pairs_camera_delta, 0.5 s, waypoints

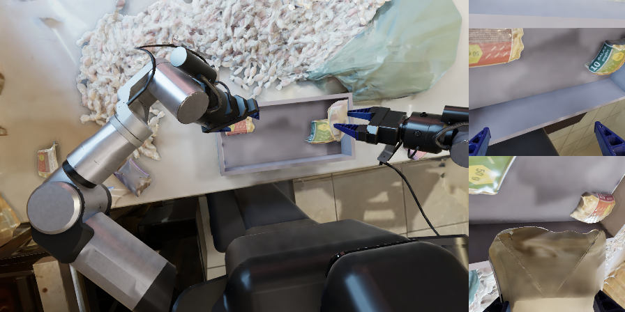R 286 -98 765, -74 -18 65, -61 58 -54, 59. L 21 -87 745, 45 6 89, 85 -32 -41, 84. Camera 914, 9 12 -99

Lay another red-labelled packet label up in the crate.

R: position x=-135 y=+8 z=-45 rotation rx=+8.5 ry=-30.5 rz=-10.0 grip=-41 | L: position x=-11 y=+1 z=-29 rotation rx=-7.9 ry=+30.7 rz=-8.8 grip=+11
